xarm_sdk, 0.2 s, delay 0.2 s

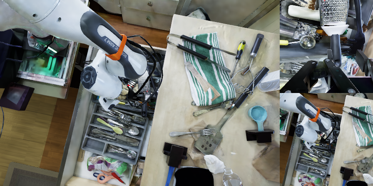R 501 -257 -45, 46 -7 -89, 88 16 44, 46. Camera 517 -305 750, -2 11 -99, 98 18 0
arm.set_servo_cartesian([501.3, -256.6, -44.7, 153.5, 7.9, 96.3])
arm.set_gripper_position(447)

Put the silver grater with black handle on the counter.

arm.set_servo_cartesian([504.3, -266.2, -61.8, 153.9, 9.9, 95.9])
arm.set_gripper_position(454)
